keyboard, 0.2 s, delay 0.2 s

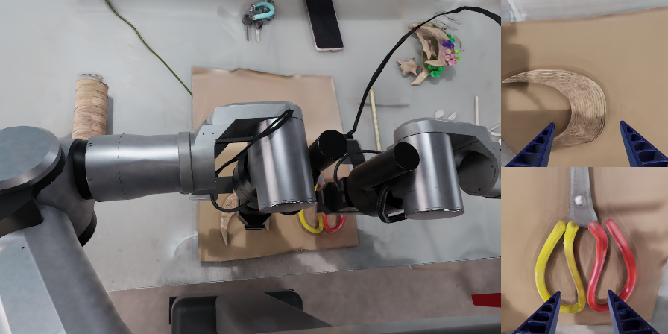R 294 648 84, -5 100 0, 100 5 4, 45. L 124 645 100, 0 100 -3, -1 3 100, 65. Camera 700, 19 95 24, 98 -20 0

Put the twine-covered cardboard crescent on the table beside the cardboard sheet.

R> f5 L> a1 f5 q1 x1
